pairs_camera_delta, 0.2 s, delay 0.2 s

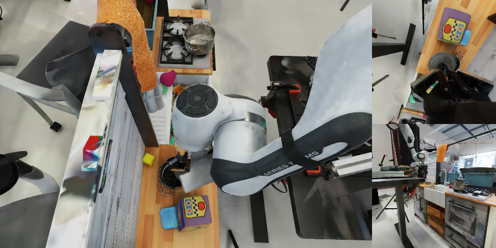R 13 122 700, -1 48 88, -93 33 -19, 13. Camera 786, 1 -46 -89

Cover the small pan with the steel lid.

position x=-42 y=+15 z=+29 rotation rx=+1.4 ry=+0.2 rz=+0.4 grip=-13
